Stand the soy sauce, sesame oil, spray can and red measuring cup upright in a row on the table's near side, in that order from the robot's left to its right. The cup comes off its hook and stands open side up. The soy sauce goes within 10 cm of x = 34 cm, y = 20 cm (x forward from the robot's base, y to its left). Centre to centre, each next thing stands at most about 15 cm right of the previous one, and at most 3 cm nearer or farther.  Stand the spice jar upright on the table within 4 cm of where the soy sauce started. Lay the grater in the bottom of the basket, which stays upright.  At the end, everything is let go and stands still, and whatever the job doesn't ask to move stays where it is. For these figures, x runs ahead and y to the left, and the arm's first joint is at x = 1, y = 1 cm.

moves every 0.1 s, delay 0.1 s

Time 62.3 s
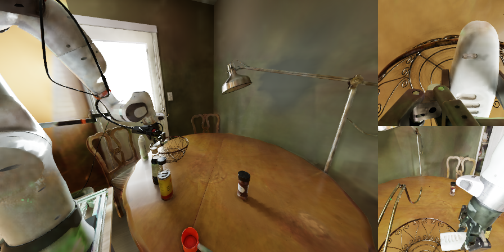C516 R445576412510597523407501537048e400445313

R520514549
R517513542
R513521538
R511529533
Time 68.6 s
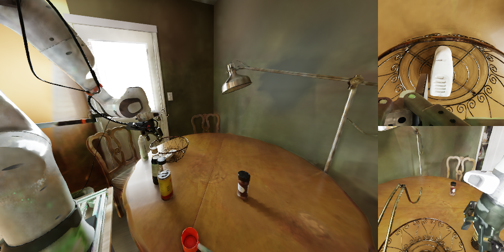C516 R436569412509597524406500534088e393445306

R435471529501481500500
R440477535500482501500
R444480538500483502500
R455485535500487503500
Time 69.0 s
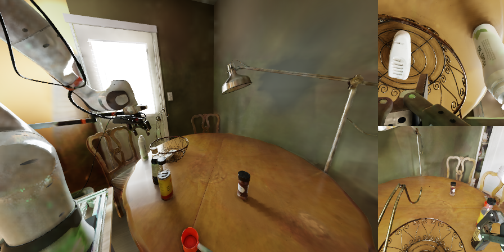C516 R416560418507596526402502518088e388445299

R464490531499489503500
R478496522499492503500
R488500515499495503500
R495502510499497502500
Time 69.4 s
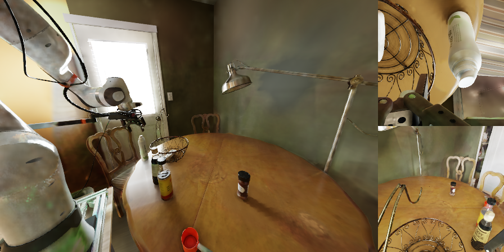C516 R406556425504596527400502509088e388445301

R497502508499497502500
R498501507499497502500
R498501507499497502500
R498501507
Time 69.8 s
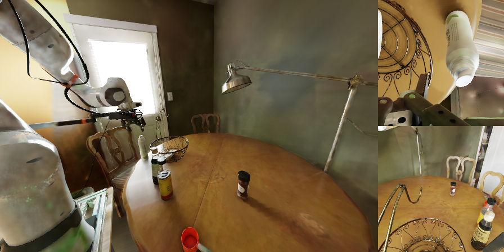C516 R406556426503596526400501507088e389445302

R499501505
R500501503
hold
hold
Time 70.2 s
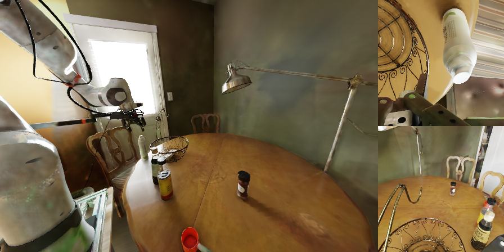C516 R405556427501597525400500506088e390445304

hold
hold
hold
hold
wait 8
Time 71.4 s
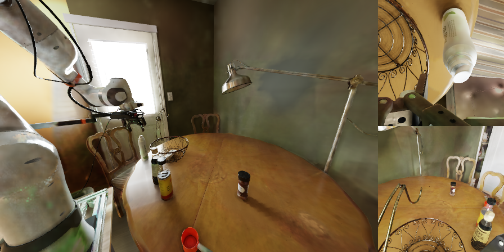C516 R405556427501597526400500506088e390445304

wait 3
R501511501
R501520504
R501532509
R501541515
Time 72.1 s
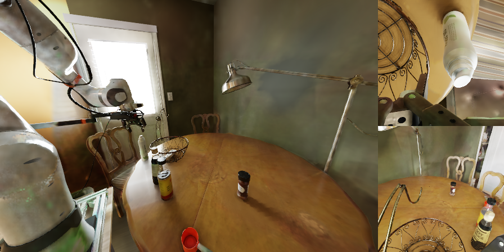C516 R405558427501597525400500506088e390445305

R502545517
R502543518
R501537517
R500530516
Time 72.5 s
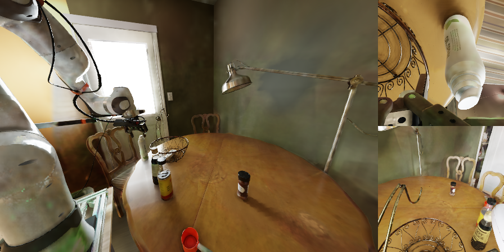C516 R406569428501597524400500506088e394445313

R499524516
R498519515
R498515515
R498513515
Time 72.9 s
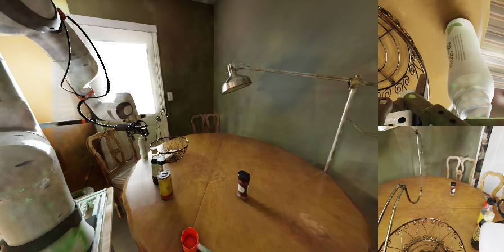C516 R406576430502597524400500506088e398446319

R498512515
R498513515
R498513514
R498510513
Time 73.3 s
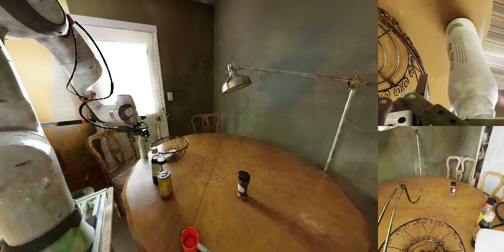C516 R406578431502597524400500506088e400447322

R498507512
R498505512
R498504511
R498504511
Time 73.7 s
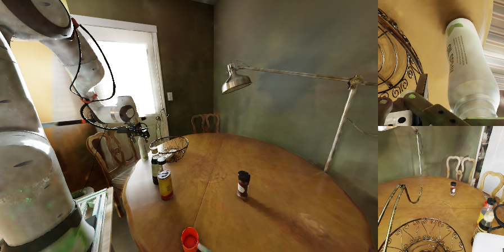C516 R406579431502597524400500506088e401447324

R498504509
R499504506
R500502503
hold
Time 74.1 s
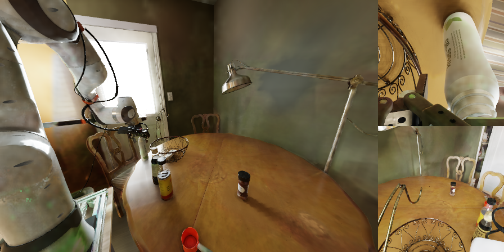C516 R406580434501597525400500506088e402448326

hold
R501498499
hold
hold
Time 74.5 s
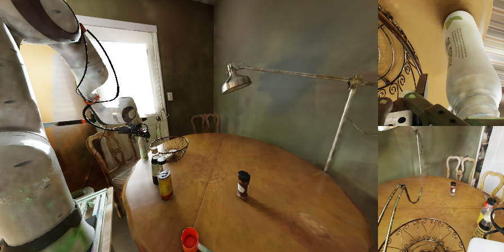C516 R406581434501597526400499506088e403448326

hold
hold
hold
hold
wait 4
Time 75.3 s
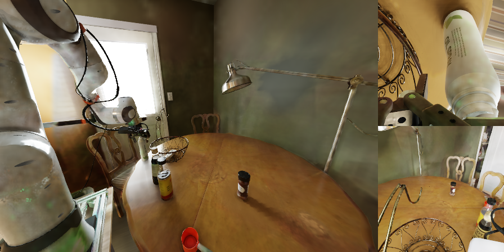C516 R406580434501597526400500506088e403448326

R500501498
R500501498
R500501498
R500501498
R500501498500500500460
R500501498500500500460
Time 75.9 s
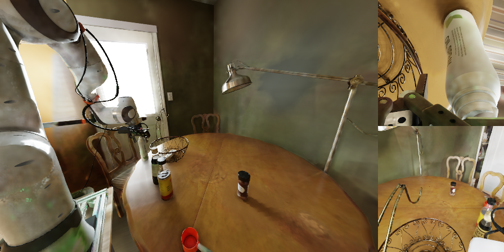C516 R406580434501597526400500506087e403448326

R500501498500500500460
R500500499500500500460
R500499500500500500460
R500499501500500500460
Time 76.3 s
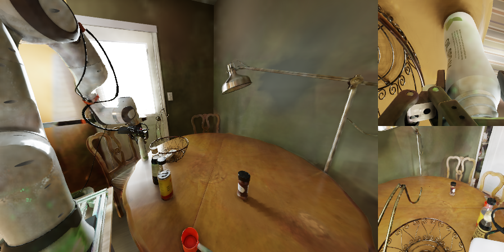C516 R406581434501597525400500506054e403448326

R500499501500500500460
R500499501500500500460
R500499501500500500460
hold
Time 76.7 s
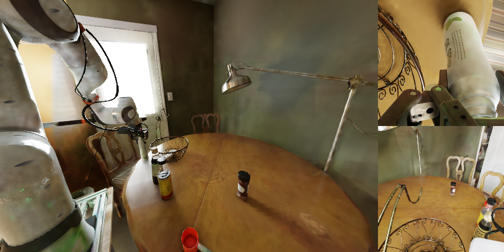C516 R406581434501597525400500506052e402448325

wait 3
R501487499
R501474498
R504459486
R505448474501498500490
R508442458501496499490
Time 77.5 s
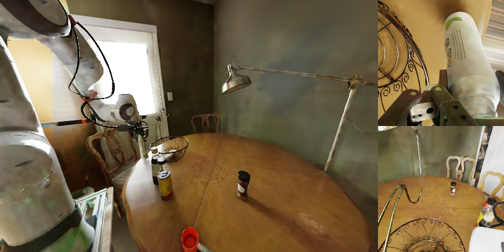C516 R407575432501597525400499507052e399447320

R511441444501495498490
R514442436501495498490
R515444432502495499490
R516448431502495499490
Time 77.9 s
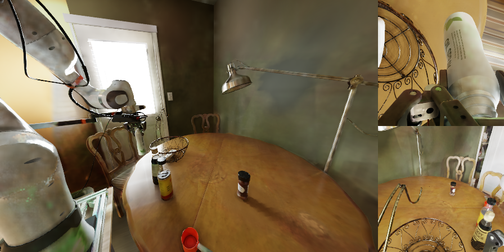C516 R410558419500597524400499503052e388445299

R518452430502494500490
R521459429502494500490
R524465429503495500490
R529474429503495499490
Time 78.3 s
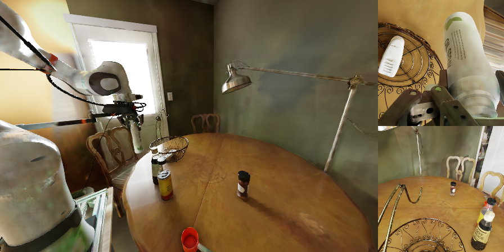C516 R416544399498597524400499498052e379452274

R534480428502496498490
R540488429502497498490
R545493430502497497490
R547498431502498497490
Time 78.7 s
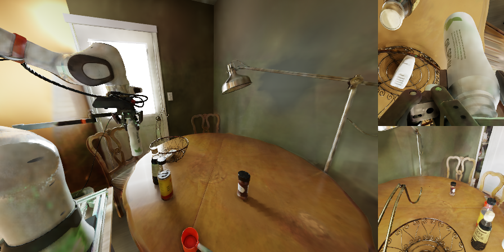C516 R425538378496597525400498494052e372464256

R548501432501498497490
R547502432501498497490
R548502433501498498490
R549503434501498498490
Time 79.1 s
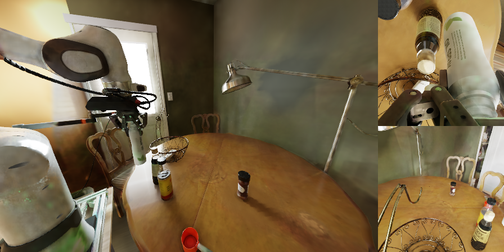C516 R439538357496597525400498492052e363475249

R550505435501498498490
R553514441500497498490
R556522447499497498490
R558535460499497499490
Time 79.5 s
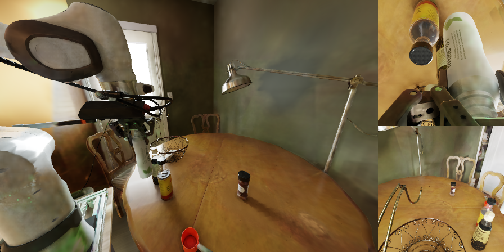C516 R452542339496596527401499490052e358478250

R563545472498497499490
R564555483497497499490
R563562489496497500490
R558561492495497500490
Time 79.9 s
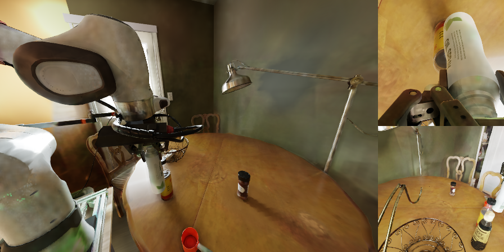C516 R466554331496595530401500487052e365469254

R553557493495497500490
R543547491494498499490
R534539491495498498490
R526528491496499498490
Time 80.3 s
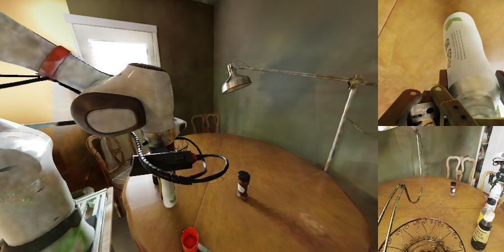C516 R475571331494596529401498485052e384456262

R521520493497500497490
R518513494498500497490
R516509495
R514507496
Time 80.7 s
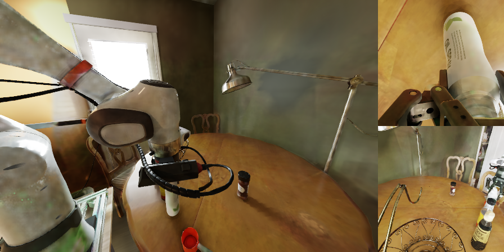C516 R477578330494596526401498484052e391452267

R513505496
R512505497
R512505497
R511504498
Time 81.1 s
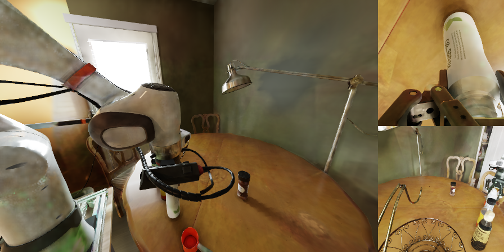C516 R478579330494597525401498483052e393452268

R511503498
R511502498
R511501498
R511500498
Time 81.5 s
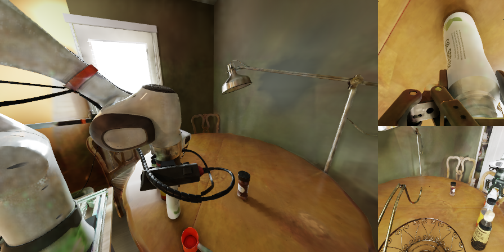C516 R478580330494597525401498483052e394451269

R511500498
R509501498
R507501497
R505500497
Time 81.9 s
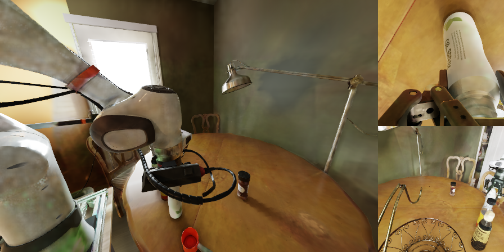C516 R479580330496597526401500484052e395451269

R503499498
R502498498
R501498499
hold
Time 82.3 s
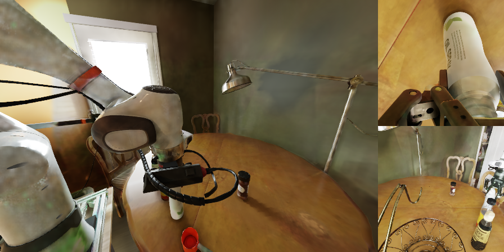C516 R481580329496597525401500484052e395451270

hold
hold
R499499500500500501527
R499499500500500501527
R499499500500500501527
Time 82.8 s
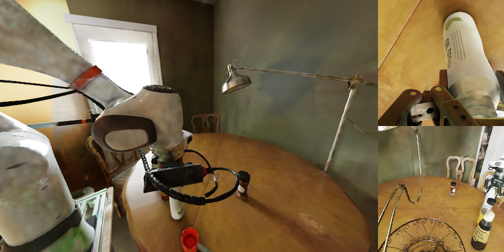C516 R481580329496597525401501484055e395451270

R498500500500500501520
R496501500500500501511
R496501500
R497501500
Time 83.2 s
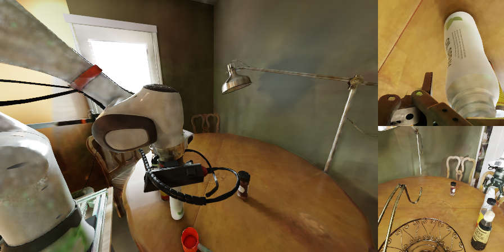C516 R481580329496597525401500484079e395451270

R498501500
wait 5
R498487500
R498473500
R499450500
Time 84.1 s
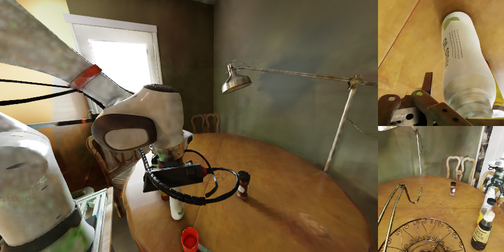C516 R480579329495597525401499484079e394451269

R501432500
R518431504499507498500
R533437507497513498500
R552464510494519499500
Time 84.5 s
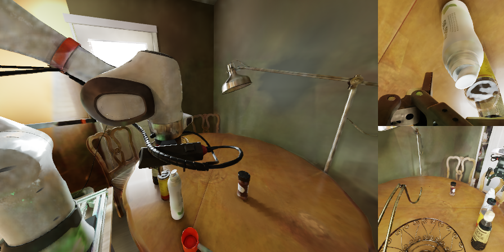C516 R482563330496596526401500485079e385454266

R566488513492523501500
R576508516490525503500
R585519518488526503500
R590525518486526503500
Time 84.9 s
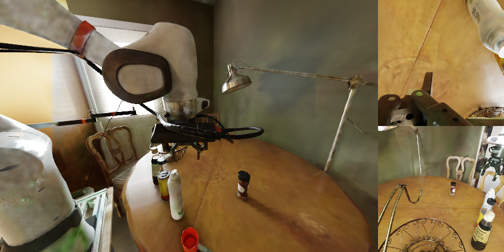C516 R496555333501597525400500506079e392451273

R593527517486527503500
R593529517486527502500
R593530517485527501500
R592533517485526501500
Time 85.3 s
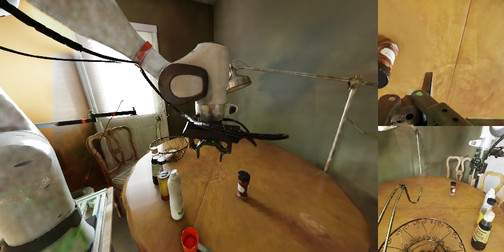C516 R515559337501598519404496529079e410446293

R590536518486526502500
R583538519487525503500
R576539518487523504500
R563535515489519504500
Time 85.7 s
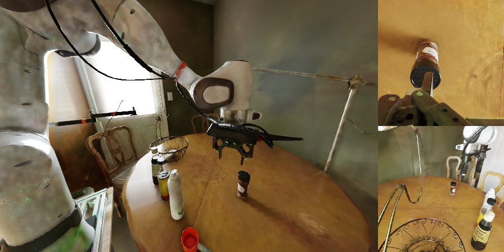C516 R540568343503600509417497556079e429453322

R552530513491516503500
R536521509493510502500
R523513507495506501500
R513507506497504501500
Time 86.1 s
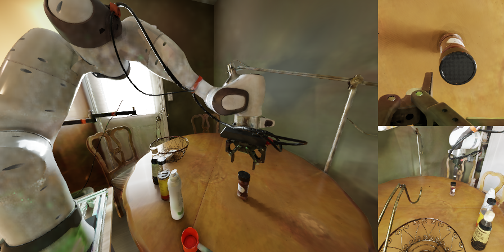C516 R553575346501600502425499566079e441464334

R508504505498503501500
R506504505498503501500
R505505505
R504506504
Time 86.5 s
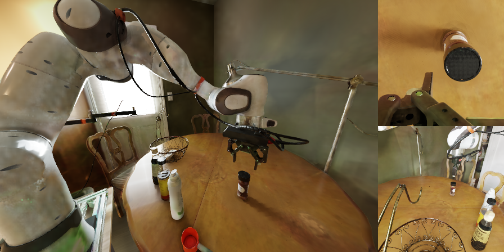C516 R554575346500600501427499568079e443466335

R503506502
R502504500
R501501499
R500498498
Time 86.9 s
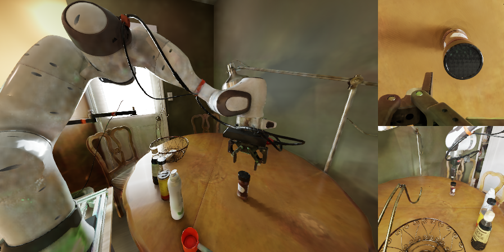C516 R555577347499600500428500569079e444468336

R499497498
R499497498
R498498499
R498498499
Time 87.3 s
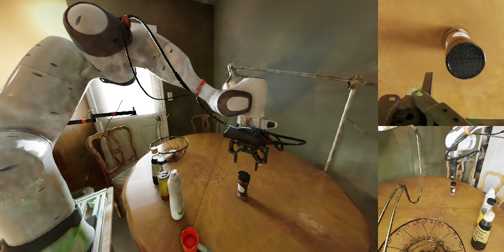C516 R556577347500600500428500569079e444468337

R498498500
R498498500
R498498501
R498498501
